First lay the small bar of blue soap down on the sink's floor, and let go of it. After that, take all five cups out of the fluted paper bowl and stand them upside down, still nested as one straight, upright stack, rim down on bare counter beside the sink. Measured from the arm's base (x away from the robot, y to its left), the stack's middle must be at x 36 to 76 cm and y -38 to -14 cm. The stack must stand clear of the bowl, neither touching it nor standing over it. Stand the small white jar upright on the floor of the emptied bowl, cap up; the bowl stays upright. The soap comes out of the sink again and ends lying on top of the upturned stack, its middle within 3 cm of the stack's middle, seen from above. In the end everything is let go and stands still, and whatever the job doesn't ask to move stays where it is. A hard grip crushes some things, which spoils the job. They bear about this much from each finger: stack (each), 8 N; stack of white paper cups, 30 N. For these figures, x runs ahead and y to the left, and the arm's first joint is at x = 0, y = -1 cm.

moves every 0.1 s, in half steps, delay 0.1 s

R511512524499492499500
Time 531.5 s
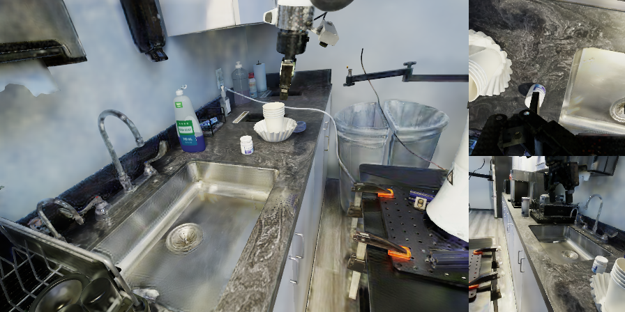C529 R532550415489597519470515406087e632449338

R521524549497484497500
R535540586495472493500
R544550615495466493500
R546554636494460492500
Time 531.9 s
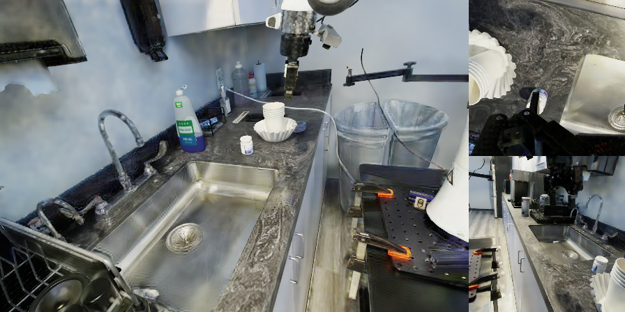C529 R536554421489598517478514404087e630449341

R544554648492456490500
R542554654492454490500
R538554658494454489500
R533556660494452489500
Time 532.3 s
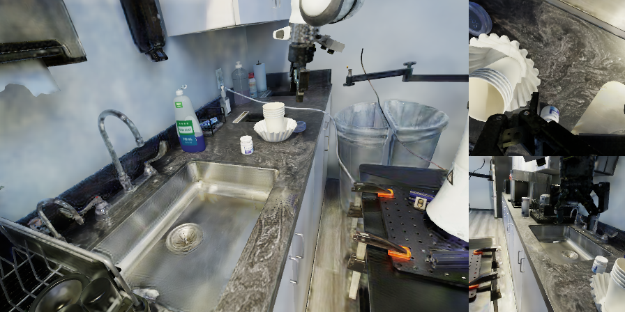C529 R546562440490599510499510401087e621448350

R532556664495452487500
R532562664495452487500
R535566661495452485500
R535578655494454486500
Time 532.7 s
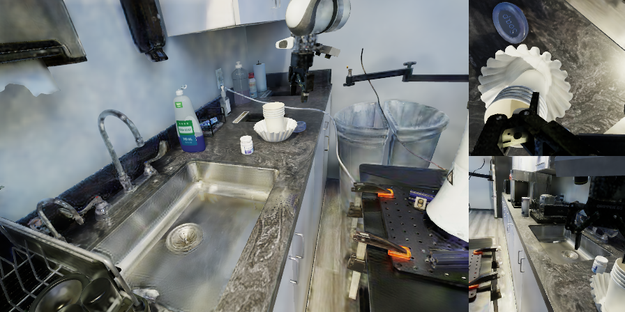C529 R553570461492599506522508403087e605451363

R536586651492454485500
R528590630492458488500
R518590611491462489500
R504574579493472493500
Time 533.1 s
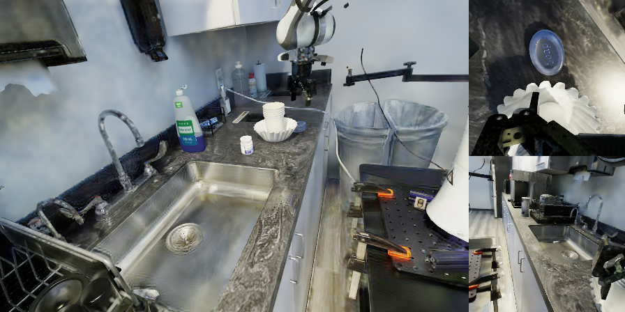C529 R561582481498600503542504409087e590460377

R493556556494480497500
R488530535496488499500
R485508519496492502500
R486496512497496503500
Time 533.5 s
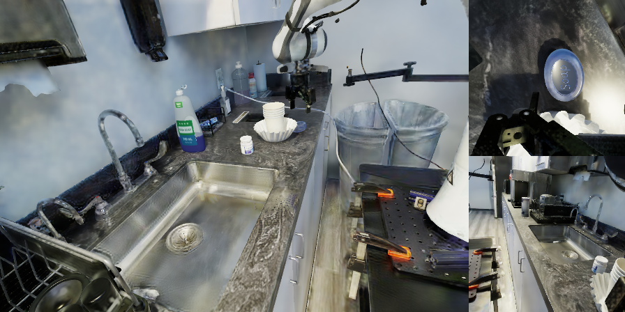C529 R562592488502600501550500414087e583468385

R488492508496498504500
R492492506496498504500
R493494505496498504500
R493496505
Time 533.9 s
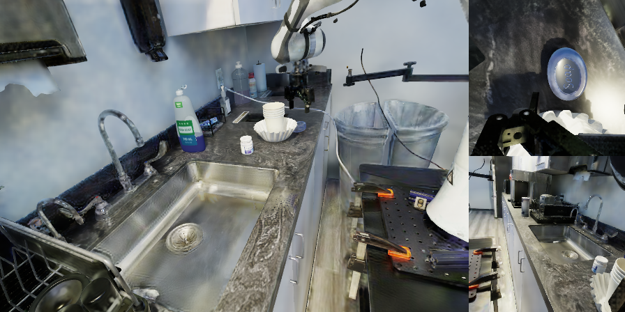C529 R561591489501600501551500414087e583469386

R494498503
hold
hold
hold
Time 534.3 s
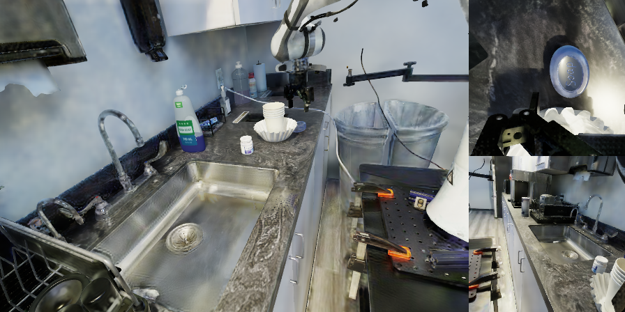C529 R560590489500600500552500414087e583469387

hold
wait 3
R503516503
R505532507500496500500
R506556511
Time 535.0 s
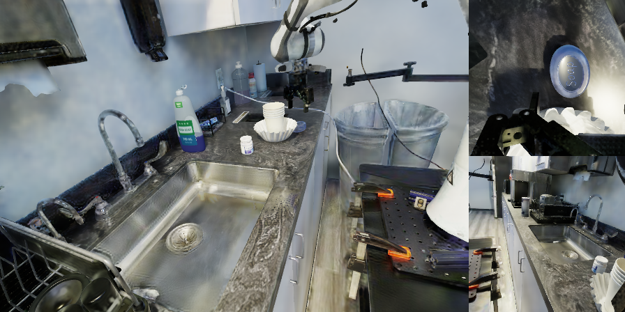C529 R560591489500600499552499415087e583470387

R505576515503494500500
R504584517
R502584515
R499570513
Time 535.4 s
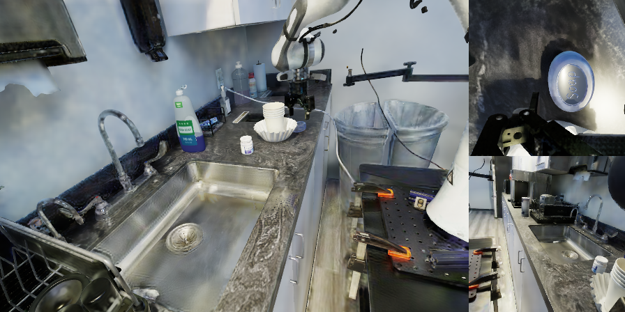C529 R561601489500600498554498416087e581474391

R498554514
R496534513
R496522513
R498510511
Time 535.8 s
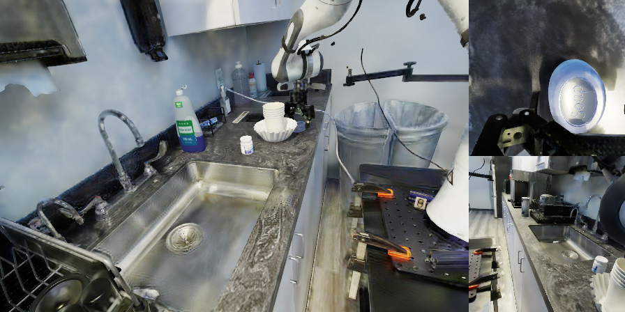C529 R561610489500600498554498416087e579478394

R498504511
R499502510504500501460
R499502510504500501460
R499502510504500501460
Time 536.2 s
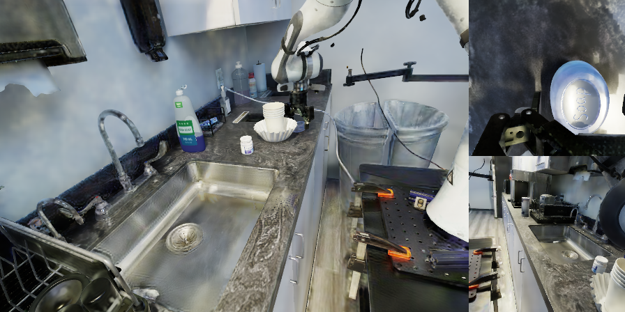C529 R561610490500600498554498416078e579478395

R500502508504500501460
R499502507504500501467
R500504503503500500474
R500502500503500500474
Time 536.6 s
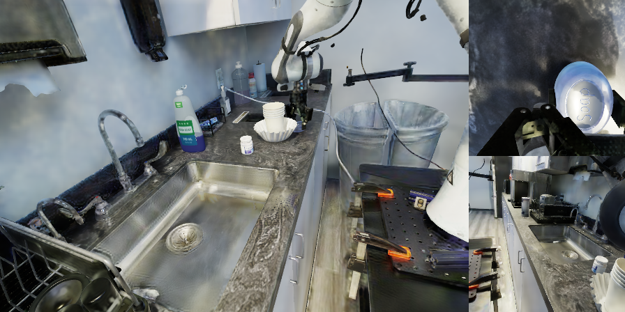C529 R561610491500600499554499416056e579479395

R501502499501500499474
R501504499
R503504497
R503504497
R503504497
R503504497
R503502497
R501502496
R501502496
R503502497
R503502497
R501502496
R501502496
R510482495
R515460495
R525424493500502500490
R533388490500506500490
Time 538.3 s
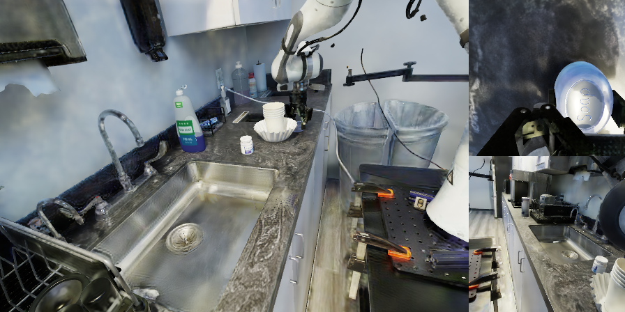C529 R561610492500600500554500416056e580478394

R537352480499512499490
R535328464496520499490
R517320440496530499490
R500324419496536499490
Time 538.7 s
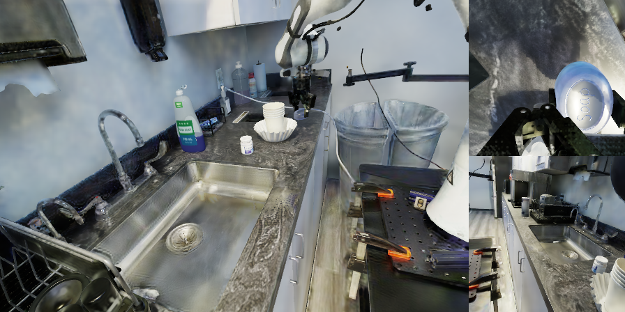C529 R565594493499600502549502413056e584471389

R472346394494540497490
R450368376493542499490
R429400363493544499490
R418426358494544497490
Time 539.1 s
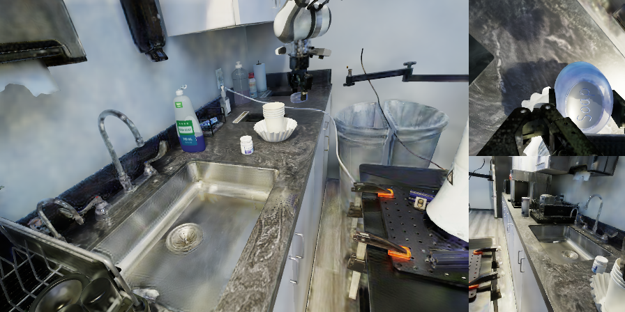C529 R556572481499600502530502404056e591459376

R412454356494544497490
R408472357496544496490
R405490363497544497490
R401502370498544496490
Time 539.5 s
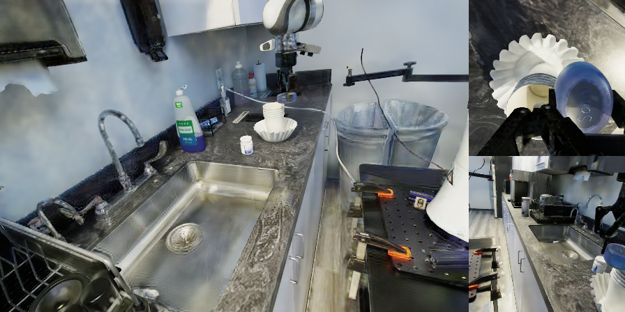C529 R539568461499600500509500400056e594454367

R401514380500544497490
R400522387501544499490
R401534394503544497490
R402542400503544497490
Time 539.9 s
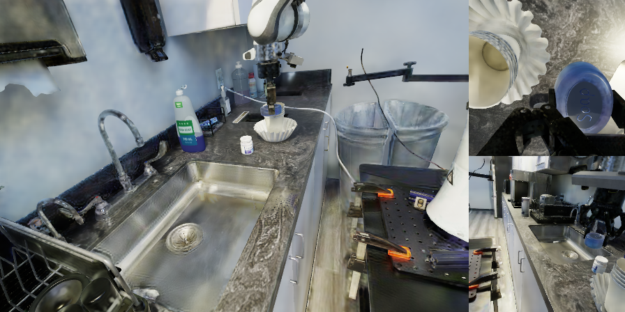C529 R523573445499600499491499400056e592454363

R401556407501544496490
R398566413501544496490
R397578417500546497490
R394584420501546499490
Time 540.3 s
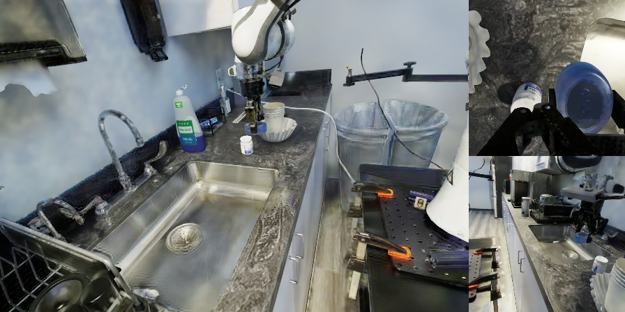C529 R507582429499600500471499404056e584456361

R394592429501544499490
R395598437501544499490
R400610444500544497490
R403618452500544497490
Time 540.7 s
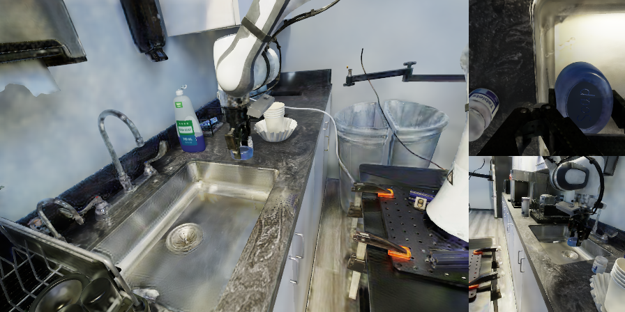C529 R493597416499600500452499412056e572463360

R413630462500544497490
R419638470501542499490
R433640482501538499490
R443642489501534499490
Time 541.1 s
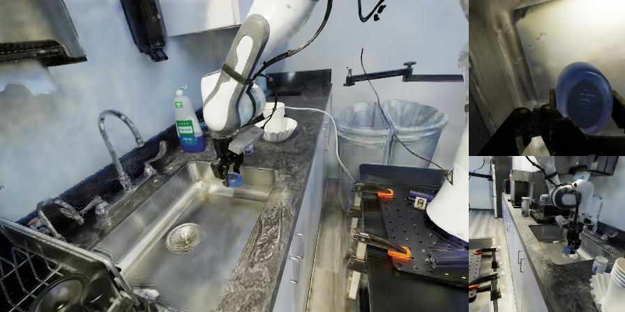C529 R482617408500600499436499423056e557475360

R456626498501524499490
R463610505500518500490
R471576509500512500490
R475548510499508501490
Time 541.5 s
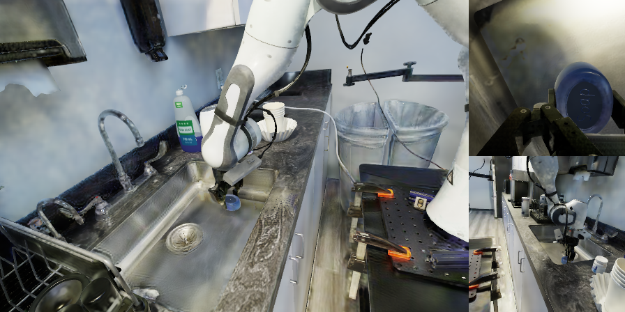C529 R479638406501600500428501431056e547489361

R478528510499506501490
R479522508
R481518507
R482516505
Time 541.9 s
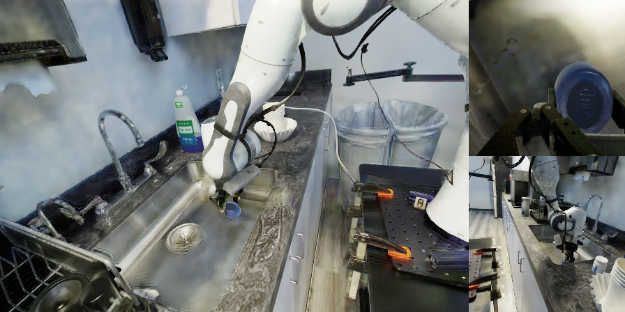C529 R478645406500600501427501432056e544495362

R485512505
R485506505
R486500504
R489500503
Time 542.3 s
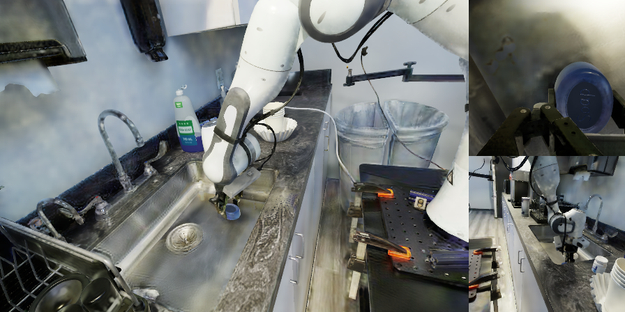C529 R477647406500600501427500432056e543497363

R489500503
R489500503
R489500503
R490500502
R494500500
hold
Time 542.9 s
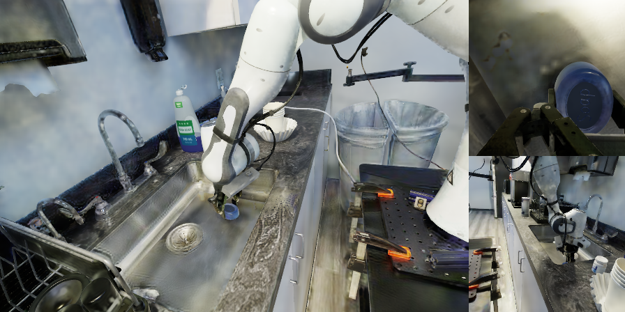C529 R476647407499600501426500432056e543498363

hold
hold
hold
hold
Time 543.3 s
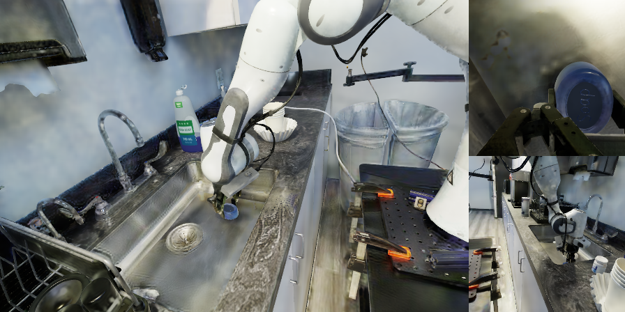C529 R475647407499600501426500433056e543498363

hold
hold
hold
hold
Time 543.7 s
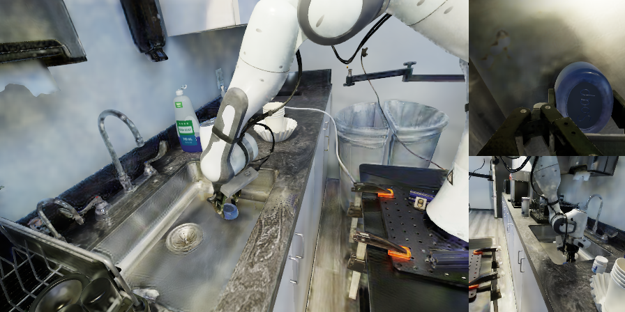C529 R475647407500600500426500433056e543498363

hold
R503500497500500500530
R503500497500500500531
R503500497500500500531
